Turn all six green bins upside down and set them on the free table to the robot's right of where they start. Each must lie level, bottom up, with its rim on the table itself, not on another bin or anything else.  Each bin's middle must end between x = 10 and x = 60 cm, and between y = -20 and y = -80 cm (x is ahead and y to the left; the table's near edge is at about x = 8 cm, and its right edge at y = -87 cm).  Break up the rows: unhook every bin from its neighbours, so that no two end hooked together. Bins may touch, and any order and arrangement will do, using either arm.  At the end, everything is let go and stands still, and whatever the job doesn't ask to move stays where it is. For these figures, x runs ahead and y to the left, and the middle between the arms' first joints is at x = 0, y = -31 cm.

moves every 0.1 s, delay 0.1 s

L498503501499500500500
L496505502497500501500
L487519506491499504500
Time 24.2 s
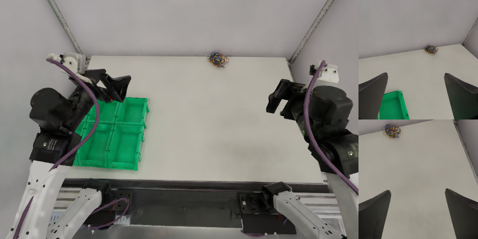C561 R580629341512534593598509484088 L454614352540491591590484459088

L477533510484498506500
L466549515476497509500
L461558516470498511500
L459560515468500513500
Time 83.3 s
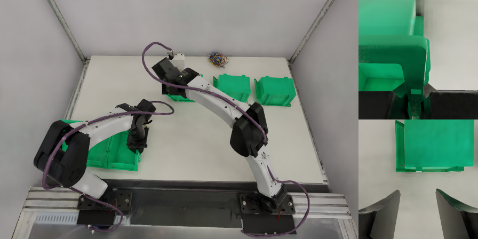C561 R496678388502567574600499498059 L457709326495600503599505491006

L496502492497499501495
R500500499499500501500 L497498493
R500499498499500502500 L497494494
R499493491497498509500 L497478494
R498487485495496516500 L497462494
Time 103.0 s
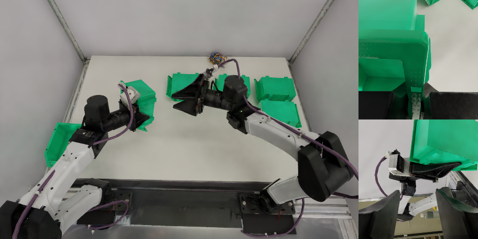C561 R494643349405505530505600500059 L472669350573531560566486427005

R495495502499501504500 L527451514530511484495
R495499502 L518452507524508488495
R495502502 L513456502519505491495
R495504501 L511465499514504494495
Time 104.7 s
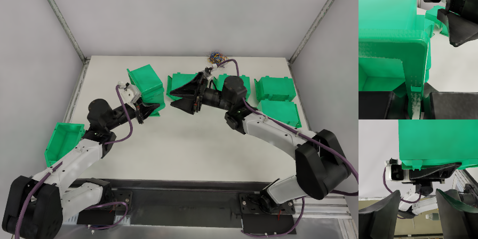C561 R493641349405501531500600499059 L481657355583500555555499417005

hold
R494500503
R487500506499500502500
R476499511499501503500
R468493513500501505500
R472487512502501505500
R479484509503502504500
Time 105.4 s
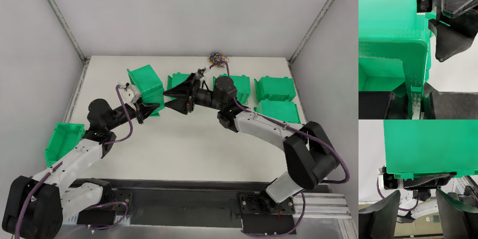C561 R486645352405502530501600495059 L481657354583501555555499417005

R487484507503502503500
R489485506502502503500
R489488505 L499498501
R489491505 L499498501
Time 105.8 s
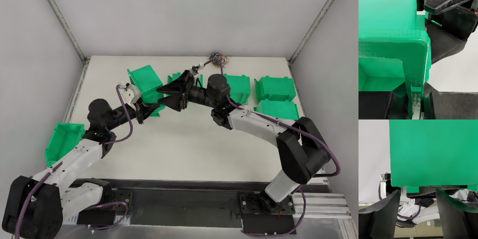C561 R481643354405500531499600497059 L481657354583501555555498417005

R490491504 L500498501
R492490503
R494491503
R496492503
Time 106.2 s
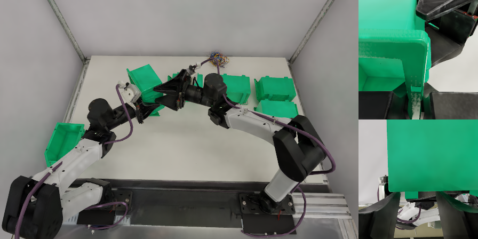C561 R479643354405499531498600497059 L481657355583501556556499417005

R497493503
R498492503
R498492503501501501460
R498493503501501501460
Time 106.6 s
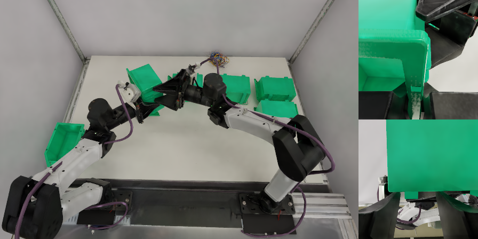C561 R479642354405499531498600497053 L480656355583501556556499417005

R499494503501501501460 L501501498
R500499503500501500478 L501501498
R501501502500501500484 L501501498
R501501502500501500485 L501501498
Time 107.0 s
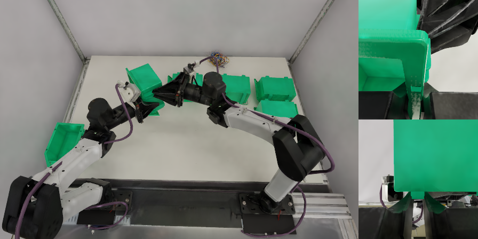C561 R478641354405498531497600498016 L480656355582501557557499418005

R500501502500501500484 L501501498
L501501498
L501501498
L501501498
L501501498
L501501498
L501501498
L501501498
L501501498
L501501498
L501501499
L501501499
L501501499
hold
L501501498500500500540
L500500498500500500540
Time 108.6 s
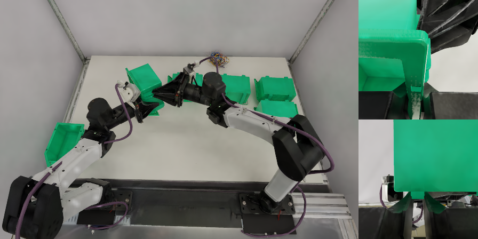C561 R478641355405498531497600498016 L480656355583501556556499417008

R504500502 L495501496500499500535
R507495497501497500490 L485506498497495501500
R516493500501496501490 L469508489496494501500
R525493506501497501490 L456509480495495501500
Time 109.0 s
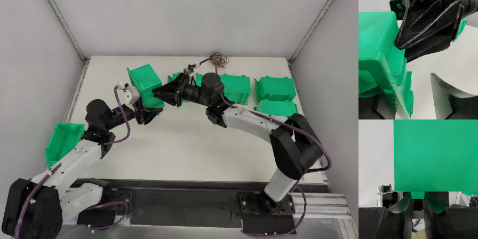C561 R478643356406499533498600497016 L481654352586498552552502414046

R531496508502498498490 L450512477493494502500
R531499504503498495490 L455517477490495502500
R533509493505499485490 L461527483482492505500
R536515482507498476490 L461536489475487508500
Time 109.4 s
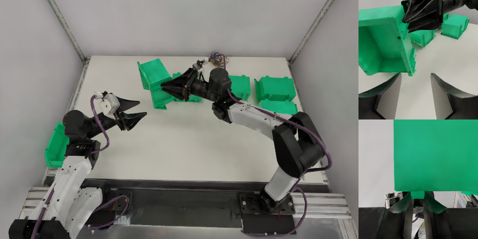C561 R485645364408502539501600497016 L467650345584495554555510417046

R545522477510500466490 L452543491467479513500
R552529478511502459490 L442542492464472518500
R556540481510504454490 L432543488462468522500
R558546484509506452490 L424552483458464525500
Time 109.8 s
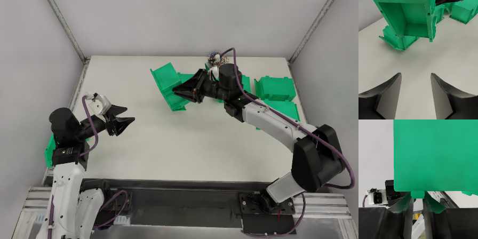C561 R497650362415525546530595504016 L455654343575512564565503424046

R560547486509506451490 L418557477455462527500
R562544486509507451490 L416560471452461529500
R563539487510507452490 L418560465452463529500
R563534488511507452490 L421555461454465528500
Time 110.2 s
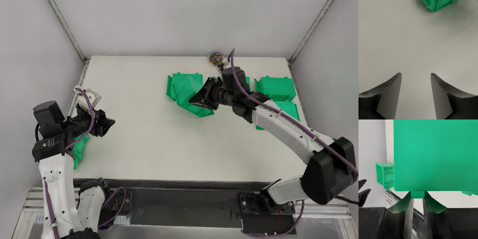C561 R513664361440556557570571504016 L435663342546546576586500448046

R562533488511507452490 L420548459457465529500
R562536487510507452490 L418540460458465530500
R559540487508507455490 L420533460461466530500
R557538488507508459490 L421528461462467530500
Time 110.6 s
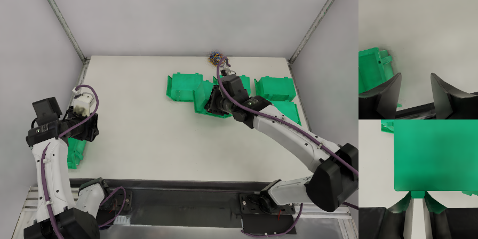C561 R529674360474568569594533503016 L416676337512578562596506474046

R544538491506505469490 L433520463468471526500
R532538493505503479490 L444512466474475522500
R518541497504501489490 L461502471482481516500
R507543500503500495490 L472496476488486512500
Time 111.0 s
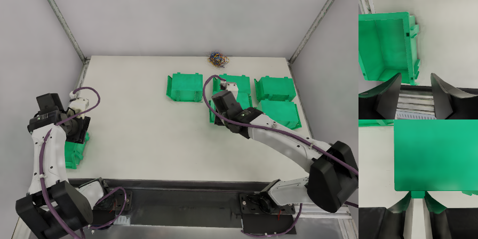C561 R541687357500570572600502497016 L400685332485590540597521489046

R500538501503499499490 L480494481491489508500
R497531501503498500490 L484494483492491506500
R496518501503498502490 L486494484493492505500
R496509502503498502490 L488494484493492505500
